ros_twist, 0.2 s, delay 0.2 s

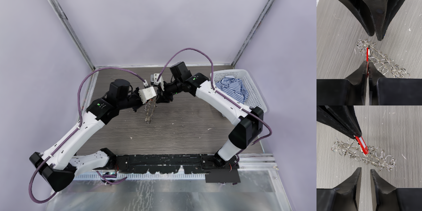R 275 34 236, -3 84 -54, 100 3 0, 15. L 257 88 261, 48 -69 -53, -87 -37 -32, 3. Camera -112 15 856, 49 2 -87, 0 -100 -3

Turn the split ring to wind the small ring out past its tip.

right_twist: {linear: {x: 0.000, y: 0.000, z: 0.000}, angular: {x: 0.00, y: 0.00, z: 0.00}}
right_gripper: {position: 0.016}
left_twist: {linear: {x: 0.000, y: 0.000, z: 0.000}, angular: {x: 0.00, y: 0.00, z: 0.00}}
left_gripper: {position: 0.000}
